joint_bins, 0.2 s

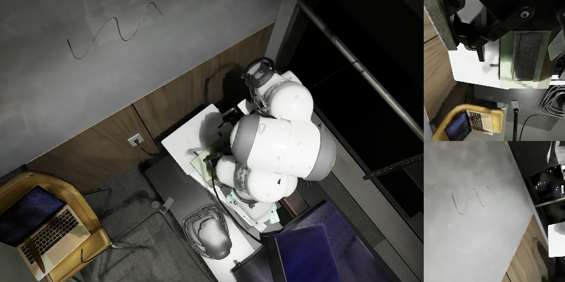R joints -47 -15 -4 -164 31 101 6, 203 -35 198, 2 82 -57, -97 -12 -21, 89. Camera -71 216 1308, 25 -17 -95, -56 -83 0

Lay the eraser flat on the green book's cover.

128 128 128 127 129 129 127 254
